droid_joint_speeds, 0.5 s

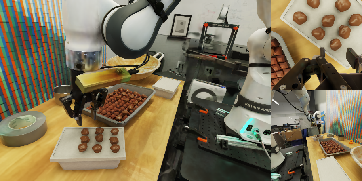R joints 22 28 16 -111 -11 139 63, 494 381 114, 1 2 -100, 32 95 2, 40. Camera 213 680 414, 35 -83 -43, -90 -43 9

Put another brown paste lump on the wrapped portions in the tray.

[0.02, 0.03, 0.00, 0.04, 0.00, -0.01, 0.03, 0.53]
